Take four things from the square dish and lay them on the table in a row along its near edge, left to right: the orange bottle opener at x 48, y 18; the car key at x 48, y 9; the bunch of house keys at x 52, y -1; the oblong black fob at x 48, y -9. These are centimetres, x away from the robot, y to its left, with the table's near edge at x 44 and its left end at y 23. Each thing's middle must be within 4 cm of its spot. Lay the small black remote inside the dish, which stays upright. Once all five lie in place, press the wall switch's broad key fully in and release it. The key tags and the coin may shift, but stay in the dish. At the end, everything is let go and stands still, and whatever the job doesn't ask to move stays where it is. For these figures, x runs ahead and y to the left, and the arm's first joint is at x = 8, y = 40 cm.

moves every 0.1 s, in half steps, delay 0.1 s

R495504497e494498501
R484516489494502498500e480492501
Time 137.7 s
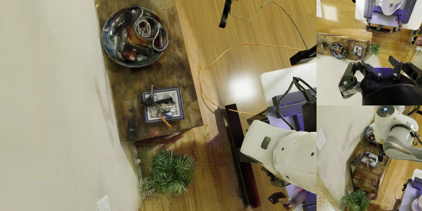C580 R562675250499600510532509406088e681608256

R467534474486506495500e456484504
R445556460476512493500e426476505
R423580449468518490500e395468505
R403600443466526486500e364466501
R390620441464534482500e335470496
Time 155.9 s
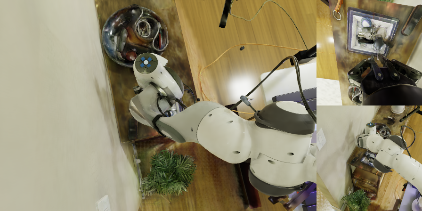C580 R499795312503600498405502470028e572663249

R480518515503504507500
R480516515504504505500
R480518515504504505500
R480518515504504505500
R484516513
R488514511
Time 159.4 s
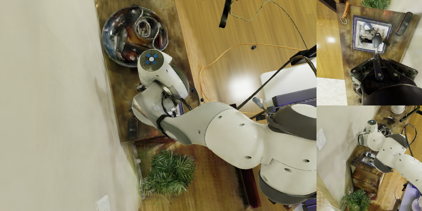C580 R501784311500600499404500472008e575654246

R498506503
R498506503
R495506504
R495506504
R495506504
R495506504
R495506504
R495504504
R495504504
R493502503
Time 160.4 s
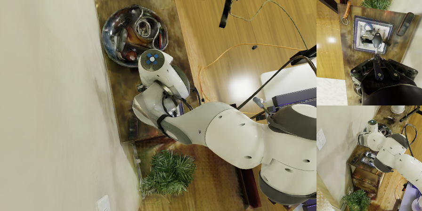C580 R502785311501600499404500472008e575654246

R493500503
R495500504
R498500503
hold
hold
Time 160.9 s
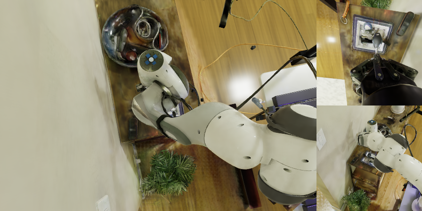C580 R501785312500600500404500471008e574654246

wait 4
R516502501
R533506506
R567510512496508499492
R598514517490516500492
R632516523483526500492
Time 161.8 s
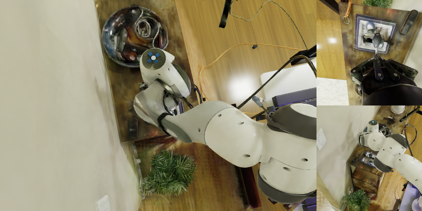C580 R505787313502600499403502474008e575654247

R654512524477534501492
R654514519474536502492
R644516510473534503492
R608530492479522505492
R574540481484514506492
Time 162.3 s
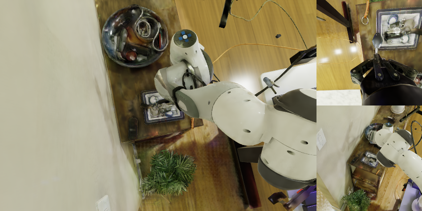C580 R531793322504599488400503495008e576651254

R540540474489506505492
R520538475494502505492
R509534484
R507532490
R504524498
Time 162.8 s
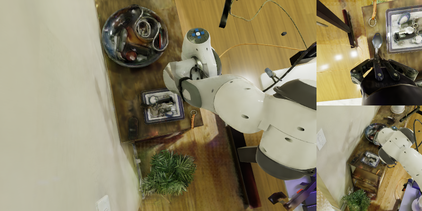C580 R538800320502598481400502499008e576652259

R500516500
R499508502504498505518
R496506502504498505518
R497504501504498505517
R497504501502498504507
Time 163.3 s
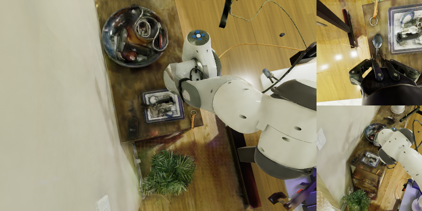C580 R539802319502598481400502499022e575654259

hold
hold
hold
R504500498
R504498498
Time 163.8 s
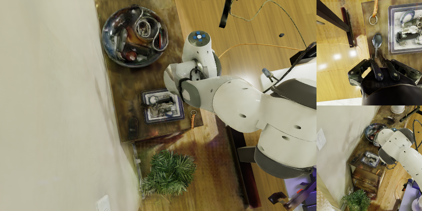C580 R538803320500598482400500498026e575654259

R504498498
R504498498
R504498498
hold
hold
hold
R498496499
R498496499
R498496499
R498496499
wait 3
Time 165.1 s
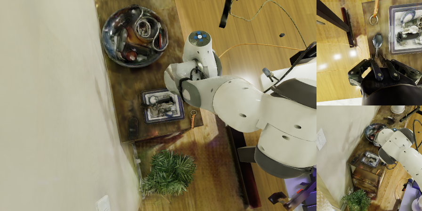C580 R538803320500598482400500498026e576653259

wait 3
R504482498
R506464495
R495428487503488502510
R483398479507476505510
R448404462510448510507
R422420448515424517500
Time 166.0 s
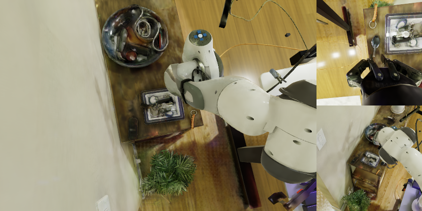C580 R536794318499599484400498491036e578648256

R407452445518406520500
R406480450520398521500
R407498455522396520500
R402506462522394520500
R391506464521394522500
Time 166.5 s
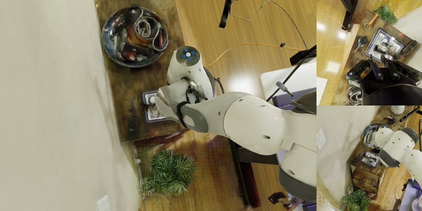C580 R519786307492599492424489436036e581641250

R381506464521396522500
R383506468518412520500
R391510475514426515500
R413516489512452508500
R431522498508472503500
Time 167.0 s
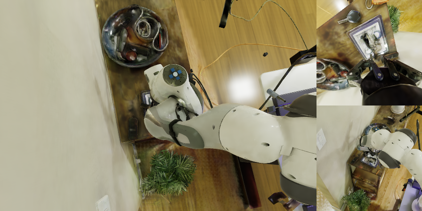C580 R500783296482598495472490404036e580642249

R454526507504486501500
R470528511503492499500
R482526512
R486524513
R486520513
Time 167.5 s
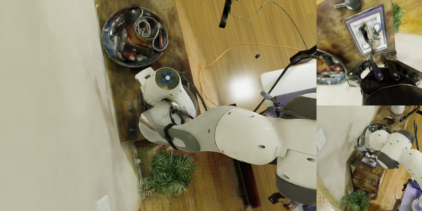C580 R495784295480598496480492402036e579645249

R486520513
R489518509
R493516507
R496508502
hold
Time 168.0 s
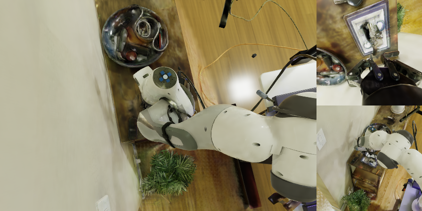C580 R493787297481598496481493402036e577647250

R501496496
R501494496
R502494497
R504496498
R506496499
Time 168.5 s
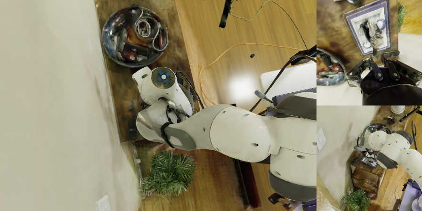C580 R492787297481598496482492402036e577648250

R506496499
R506496499
R504496498
R504496498
R504496498
R504496498
R506496499
R506496499
R506498499
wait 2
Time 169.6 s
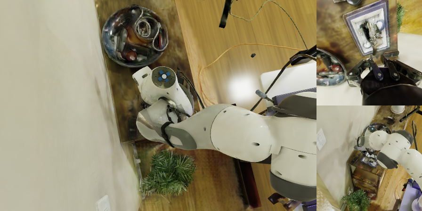C580 R493786297481598496481492402036e577648250

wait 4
R498518499503494499500
R497534498504488501500
R496552499504490501500
R492566502504490501500
R489568509503494502500
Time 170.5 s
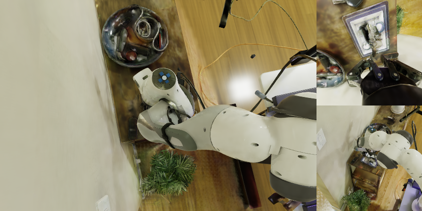C580 R494789295482598495483492402036e577649250

R481564514504494505500
R480548515503496507500
R484534513503496507500
R480522511503498507500
R479518510502498508500
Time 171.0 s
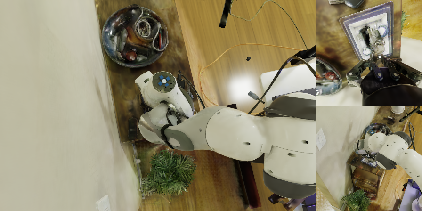C580 R496796295485599495485493401036e575653250

R477516509502498508500
R479516510502498508500
R479516510503498507500
R479516510503498507500
R482516509503498507500
R485514507
R492510504
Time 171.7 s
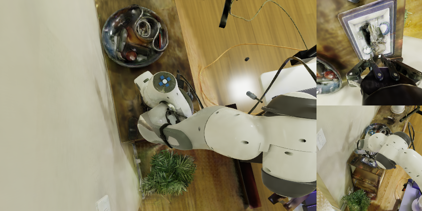C580 R494797296482598496485493401036e575654251

R496504502
R498500499500500500464
R501500498500500500464
R502502497500500500468
R505502496498500499478
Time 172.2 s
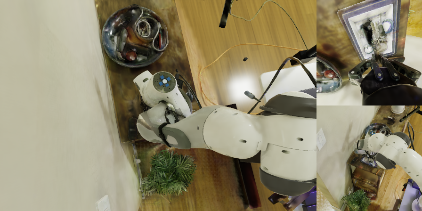C580 R493797297480598497486494401020e574655252

R505502496499500497481
R505502496499500497481
R505502496499500497481
R505502496
R509496497
R513488495
R519470494
R526452491
R531434490
R534418489
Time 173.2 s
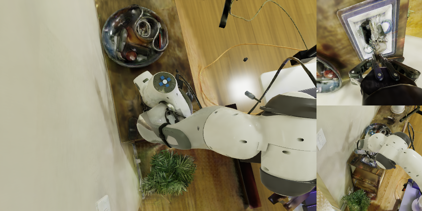C580 R493797296481598497486494401019e574654251

R533418491
R533424491
R531442494
R528456495
R524466497
